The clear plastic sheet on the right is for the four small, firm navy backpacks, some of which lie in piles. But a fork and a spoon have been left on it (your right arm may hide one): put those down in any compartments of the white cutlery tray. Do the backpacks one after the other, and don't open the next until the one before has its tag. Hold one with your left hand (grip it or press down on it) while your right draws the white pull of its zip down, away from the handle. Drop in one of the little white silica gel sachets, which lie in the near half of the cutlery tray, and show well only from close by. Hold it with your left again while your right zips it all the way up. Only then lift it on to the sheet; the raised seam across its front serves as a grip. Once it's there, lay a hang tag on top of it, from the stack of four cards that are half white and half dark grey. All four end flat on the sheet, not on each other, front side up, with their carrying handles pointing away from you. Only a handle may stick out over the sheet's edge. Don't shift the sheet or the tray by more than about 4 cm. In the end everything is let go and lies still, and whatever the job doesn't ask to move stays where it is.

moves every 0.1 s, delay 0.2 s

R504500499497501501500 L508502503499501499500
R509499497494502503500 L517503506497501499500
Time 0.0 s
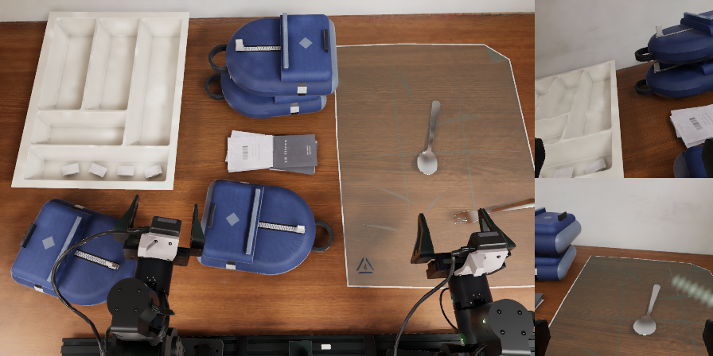C571 R574676295495508600600494505095 L454678302509511599597522488094

R514496495492503505491 L526506510494500498493
R516485494492503507491 L528508512493497498493
R513480494493501507495 L525506513493494497500
R512481494492501507493 L522502514494493497495
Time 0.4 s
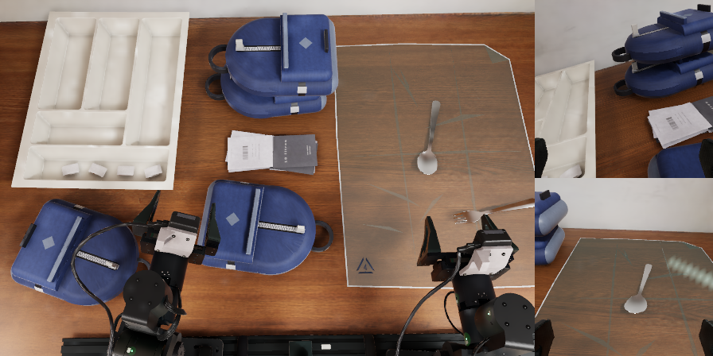C571 R579680294501520598600497499088 L464680304518516597595522479090

R511482494492501507493 L524496516495493496495
R512482494492501507500 L529488519497494494500
R506482497497499504500 L518485515500494494500
R506483498497499503493 L520486515500495494494
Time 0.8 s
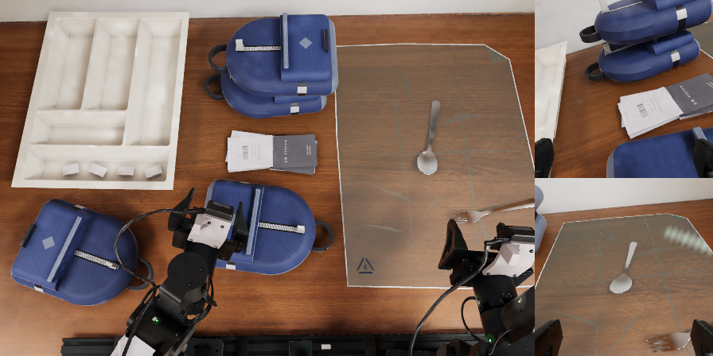C571 R586679291506534594599506491080 L476687307519528594595520475084

R509484496494501503493 L527487516499496493494
R515483495492503503500 L539487520498498493500
R510483499497501501500 L526487515499497493500
R511483499497502500494 L527486516500497492494
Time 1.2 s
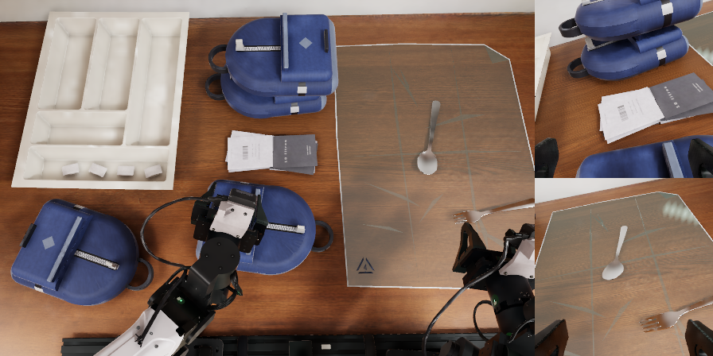C571 R590679289508545589598513485073 L485689311519534592595518474078

R513485497494503501494 L532487517499498492494
R519484496492506502500 L541491519497500493500
R521483496492507501493 L544491519497500493494
R522484496492507501493 L544492519496500493495
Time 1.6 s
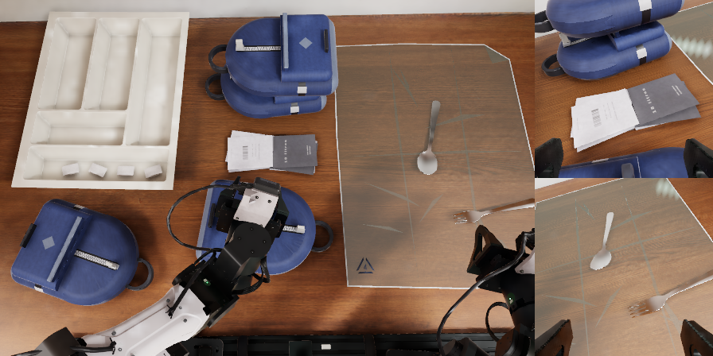C571 R594678287511554583596516478067 L495691314520539590595514472073

R525485495492509500500 L544494518496500493500
R526486495492510499493 L545493519496500492494
R526486494491511499493 L546494518495500492494
R527486493491511499500 L547495518495501492500
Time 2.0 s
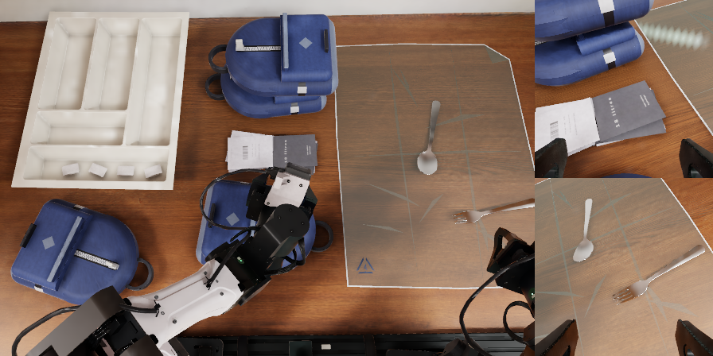C571 R600677284514565575593518467059 L508693319523545586595510469066

R529487493491512499493 L549495517495502492495
R529487493491513498493 L550496517495503492495
R528487493491514498500 L550496516494503492500
R529487492491515498493 L551496516494503492494
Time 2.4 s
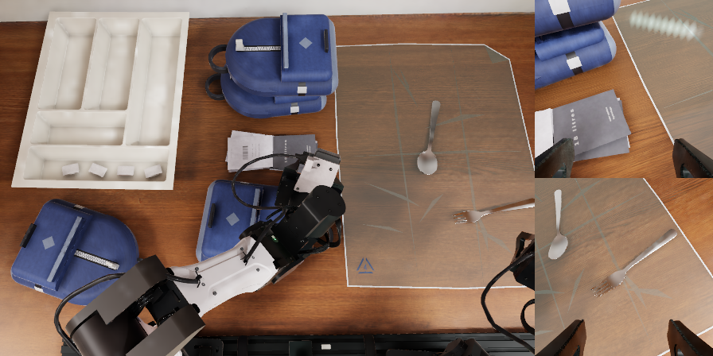C571 R607676282519574565588516455050 L521695324525551582594505468059

R530487491491516498493 L552496516494503491494
R530488491491516498500 L552496516494503491500
R530487490491516497493 L551498515494504492494
R530487490492516496493 L551498515494504492494
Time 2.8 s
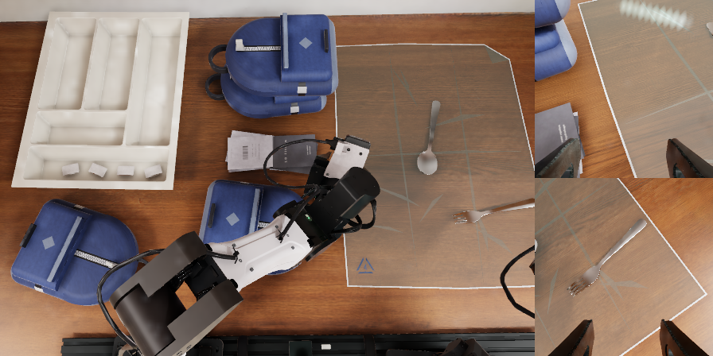C571 R614675280526581552581511443042 L535697329529556577594500465052

R530487490492517496500 L551498515494504492500
R525488491494515496500 L552498514494504492495
R521487493496512496500 L552498514494504492495
R518488494497510496500 L552498513493504492500
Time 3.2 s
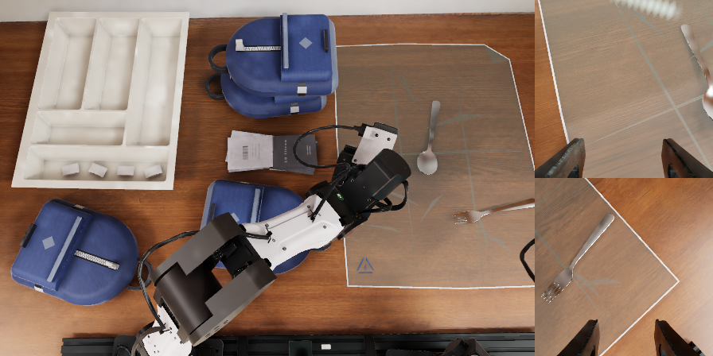C571 R621675277531587539573505432035 L549699334534561572592493462046

R514489497498507496500 L549499513494503493494
R511489498499505497500 L544498511495503493494
R508489499500504497500 L538497509496503493500
R507489500501503497500 L532497507496502494500
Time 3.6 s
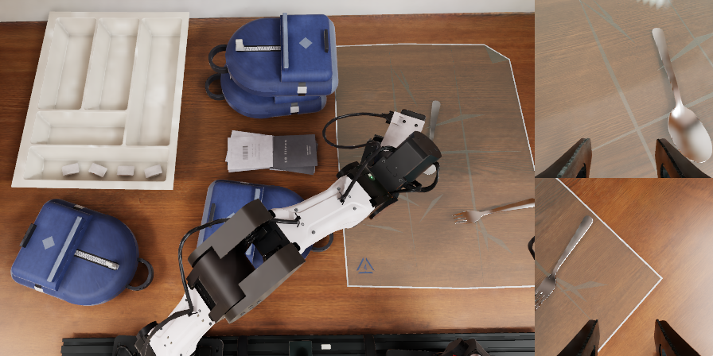C571 R624675275535588533568500426035 L562701338538565565591487460038

R506490501501503497500 L528496506497502495500
R506489501502502497500 L523496505498501495500
R505491501 L520496504499501495500
R503495501 L518497504499501496500
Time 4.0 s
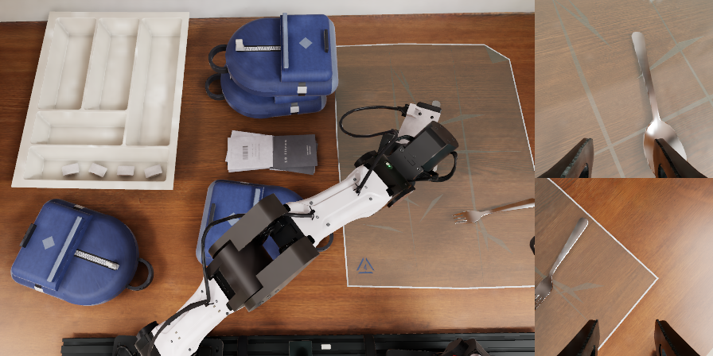C571 R625674275537588532566499425035 L570702340541567562590483459037

R502498500 L518497503499501496500
L518497503499502497500
L518497503499502497500
L517497503499501497500
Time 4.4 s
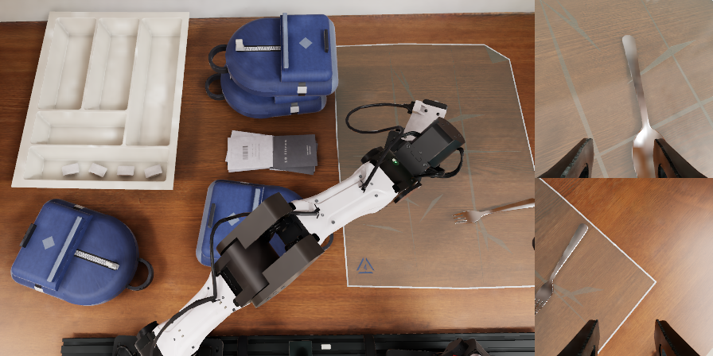C571 R626673275538587532566499425035 L573702341542567561589481459037

L514497502500501497500
L511497501500501497500
L510497501500501497500
L509496501500500497500
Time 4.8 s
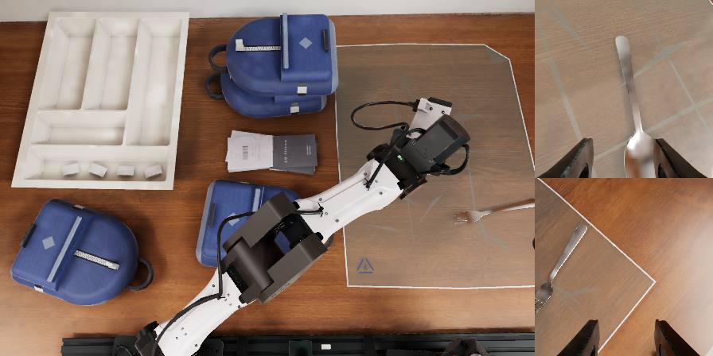C571 R626673275538587532565499424035 L575703342543568559589480458037

L509496501500500497500
L509496501
L507497501
L504499500
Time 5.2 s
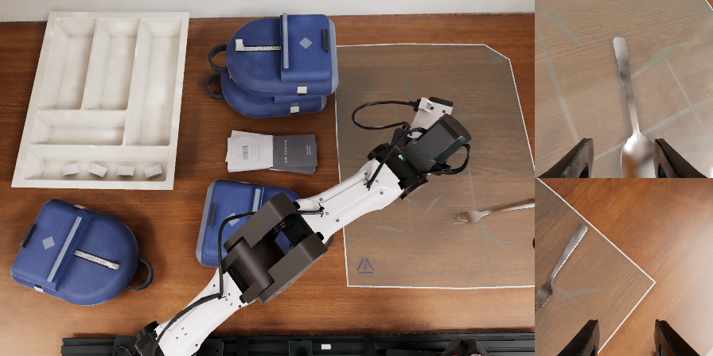C571 R626673275538587532565499424035 L576702342544568559588479458037

hold
hold
hold
hold
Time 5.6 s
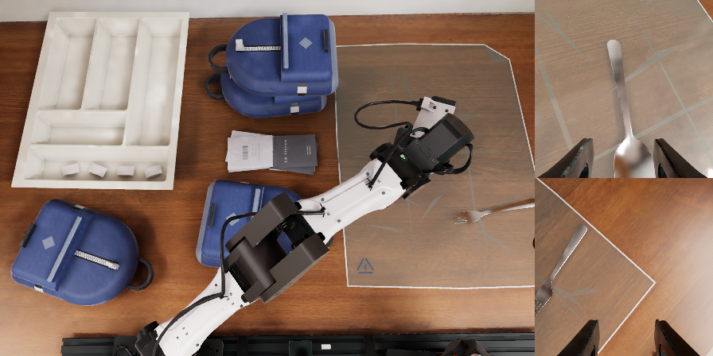C571 R626672275538587532565499424035 L578702342545567559588478458037

hold
L503506504
L506513508
L510524513
L510530516
L509528517
L506521514500499501500
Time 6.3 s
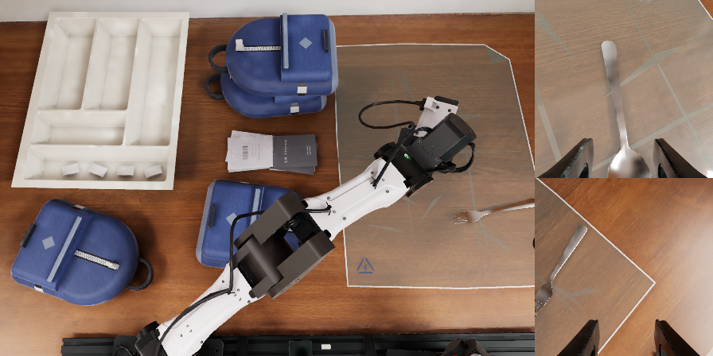C571 R626672275538587532565499424035 L581707344546567559588477458037

L505513513
L503508513
L502508512
L500509511
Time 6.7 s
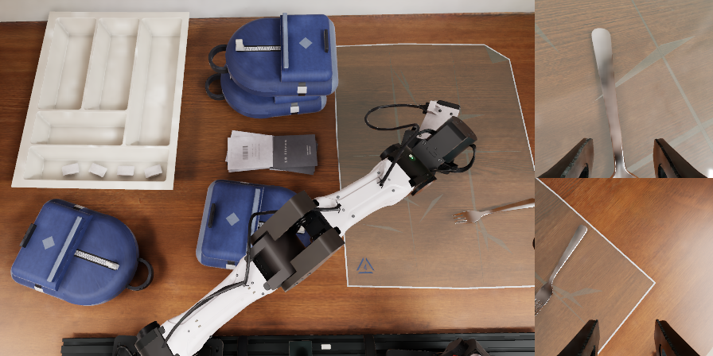C571 R626672275538587532565499424035 L585715347545567558588478458037

L497509509
L497508509
L497507510
L498507510
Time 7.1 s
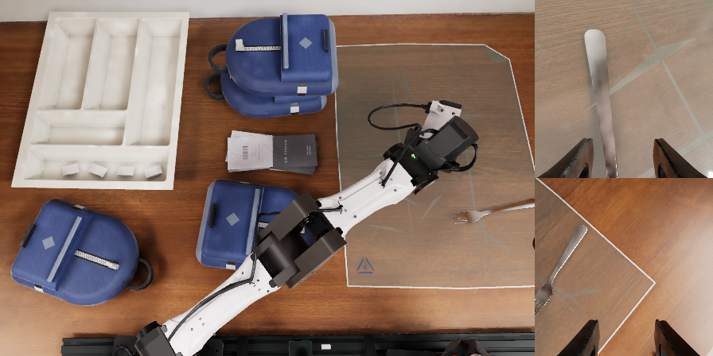C571 R626672275538587532565499424035 L587717348546567558588477458037

L497507510
L496506509
L495504508
L494501507
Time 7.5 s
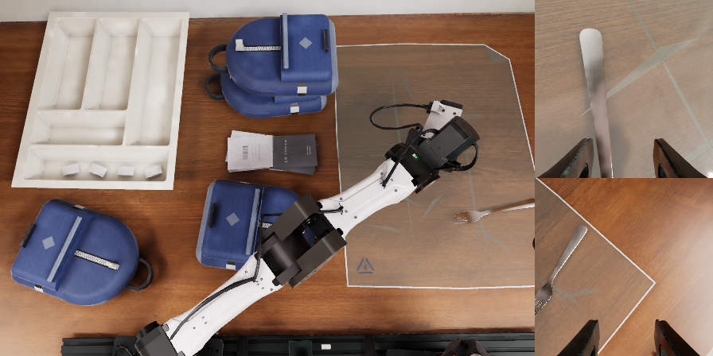C571 R626672275538587532565499424035 L589719349546567559588477458037

L494500507
L493501507
L493501507
L494501507
L495501505
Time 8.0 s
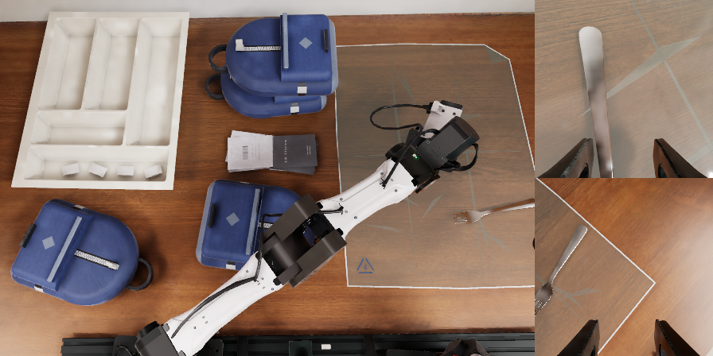C571 R626672275538587532565499424035 L589719349546567559588477458037

L497500502501500500464
L500500500501500500464
L500501498500501501489
L499502498
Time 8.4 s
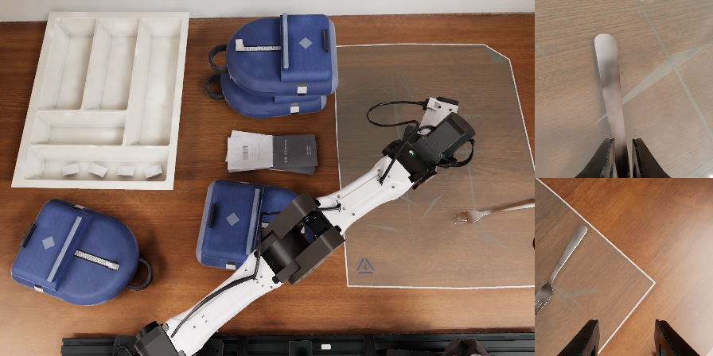C571 R626672275538587532565499424035 L587719351545567559588477459006

L499501498
L499501498
L499501498
L499501498
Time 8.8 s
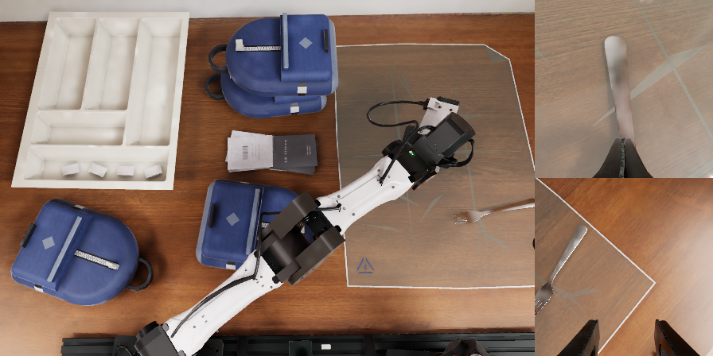C571 R626672275538587532565499424035 L587719352545566560588478458000

L499501498
L499501498
L499501498
L500501498
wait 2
L499498499
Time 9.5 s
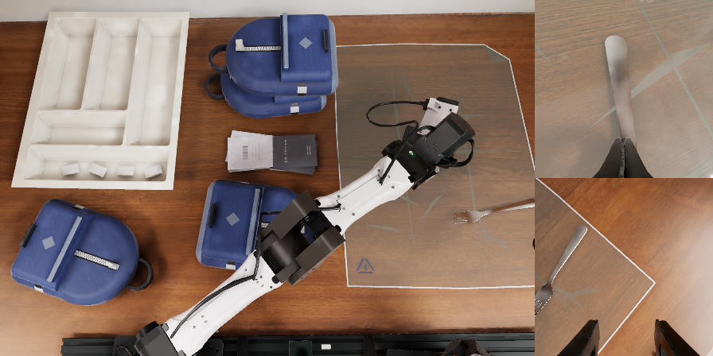C571 R626672275538587532565499424035 L587719351545567559588478458000

L498495498
L498491498
L499488498
L501488499501500499532
L503485502502500497532
L504483503503499497518
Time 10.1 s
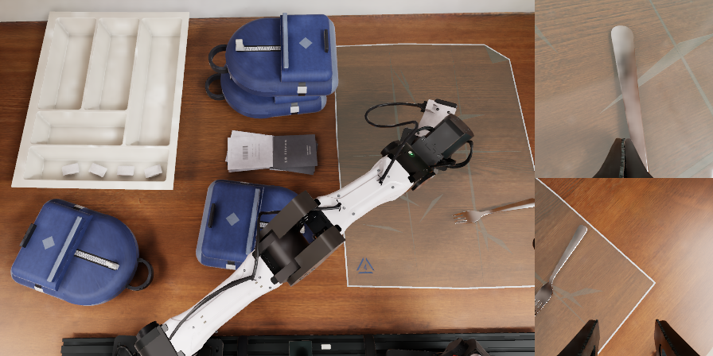C571 R626672275538587532565499424035 L586721350543569558589479458007

L504484503502499497500
L504484504502499497500
L503484505503499497500
L507486506504500496500
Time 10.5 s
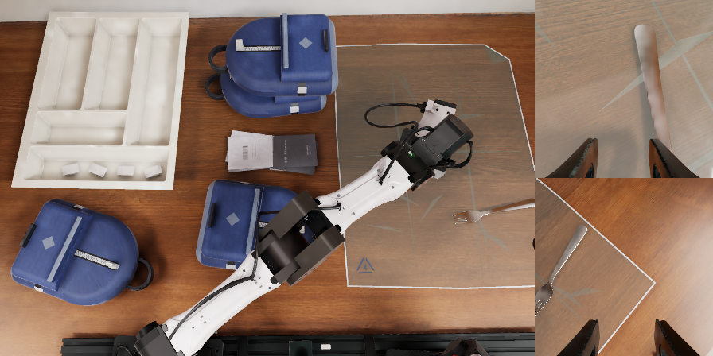C571 R626672275538587532565499424035 L585720350543569558589479458032

L510489508506501495500
L511492509506501495500
L509499507505501497500
L508505506504501499500
L507507506503501499500
L506513506
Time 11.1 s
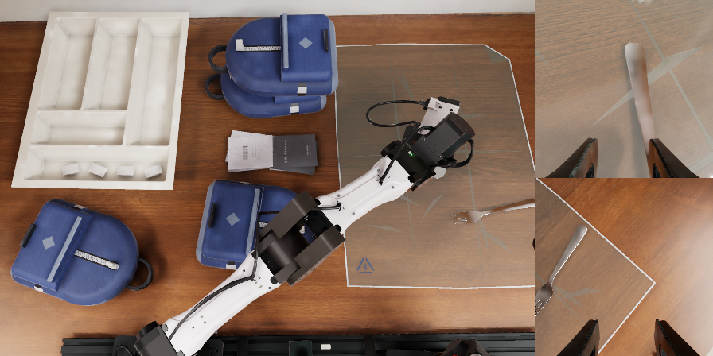C571 R626672275538587532565499424035 L588718351547565560587478457032

L505520505
L504521504
L503520503
L502515502
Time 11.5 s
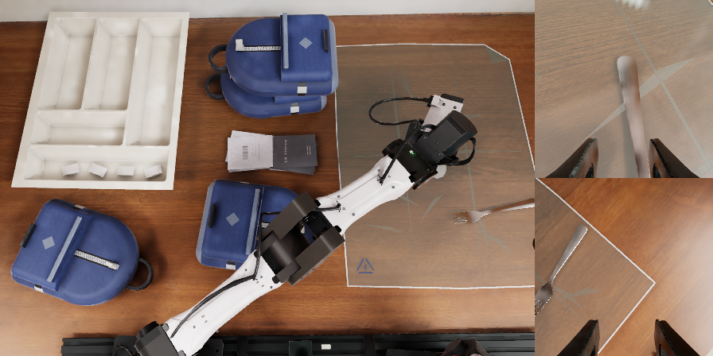C571 R626672275538587532565499424035 L589717353548563561587477456032

L502512502
L502511502
L502511502
L501511501
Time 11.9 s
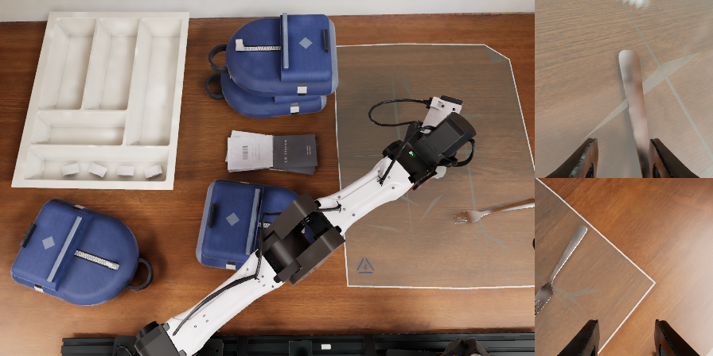C571 R626672275538587532565499424035 L590719353548563561587477456032

L500508500
L500505501
L500505500
L499505500
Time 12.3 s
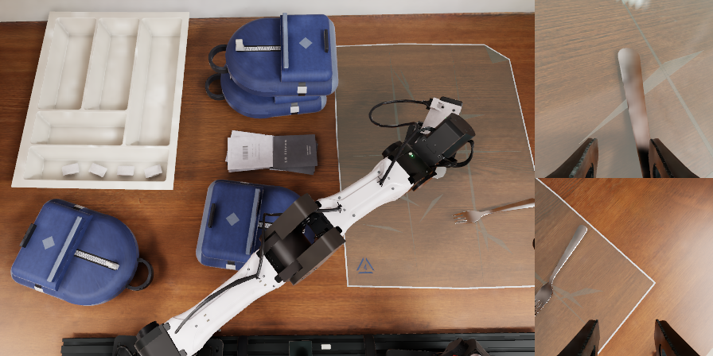C571 R626672275538587532565499424035 L590720353548563561587478455032

L499505499
L499505499
L499505499
L498505500
L498505500
L499505499
L499505499
L499504499
L498504499
L499504499
L499505499
L499504499
L498504499
L498504500
L498504499
L498497498
L498489498
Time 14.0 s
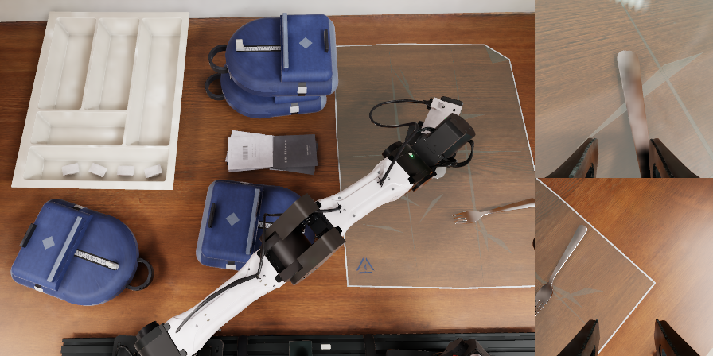C571 R626672275538587532565499424035 L590720353548562562587478455032

L497482498
L497474498
L501473497501502499500
L506473496502505498500
L509475494502508498500
L511475493503510498500
L510475494502509498500
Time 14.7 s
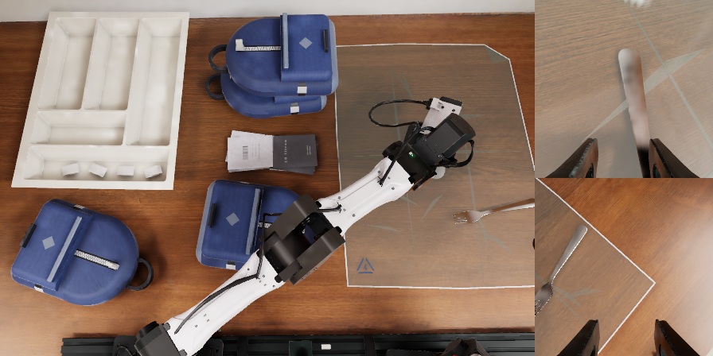C571 R626672275538587532565499424035 L589720353547564561587479455032

L509475494501508497500
L509480495501506497500
L508485495501506497500
L508489496501505497500
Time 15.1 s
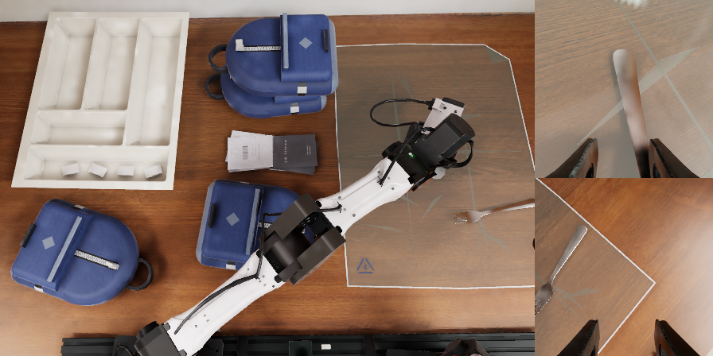C571 R626672275538587532565499424035 L590720353549563560585481452032

L507492496500505498500
L506495496499504498500
L506496496499504498500
L506499497499504498500
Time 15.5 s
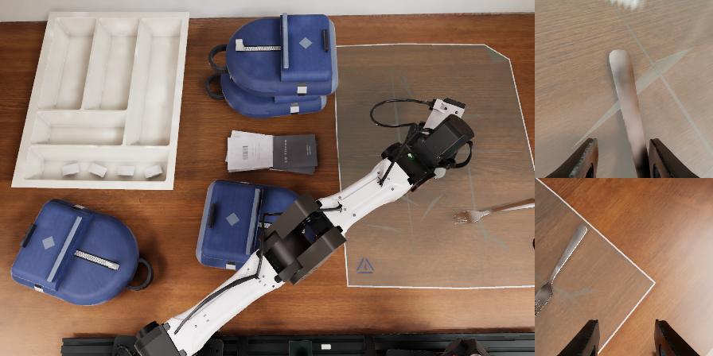C571 R626672275538587532565499424035 L591720353550562561585480450032

L507502497499504498500
L507505497499504498500
L507505496499504498500
L506505496499503499500
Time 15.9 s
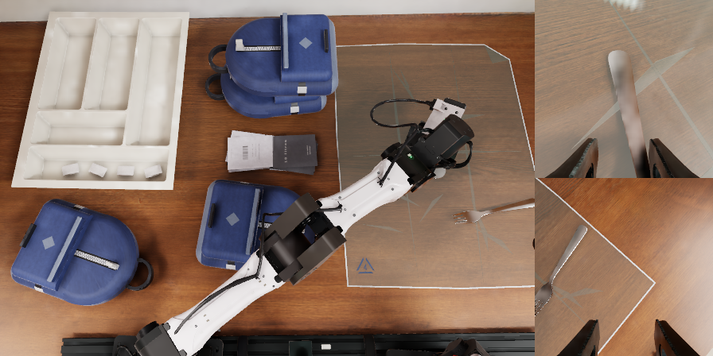C571 R626672275538587532565499424035 L591720353550561561584480450032

L505505496498503499500
L504505496498503499500
L504505495498503499500
L504505495498503499500
